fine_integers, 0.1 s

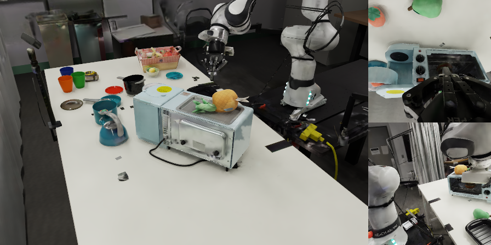R 486 -113 217, 48 43 -76, -57 82 9, 0. Camera 1343 932 811, -48 -71 -52, -83 56 0
48589,-11302,21691,-7043,23755,3819,0

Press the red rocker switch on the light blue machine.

52701,-12327,21683,-7950,21978,4231,3
